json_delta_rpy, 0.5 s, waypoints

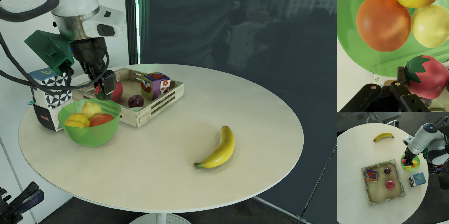R 492 11 126, 30 14 -94, 18 96 20, 48. Camera 147 -429 368, 72 49 -49, 57 -82 3

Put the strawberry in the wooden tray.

{"arm": {"position": {"x": 160.0, "y": 98.5, "z": 45.0}, "rotation": {"roll": -5.6, "pitch": 12.5, "yaw": -11.1}, "grip": 0.09}}
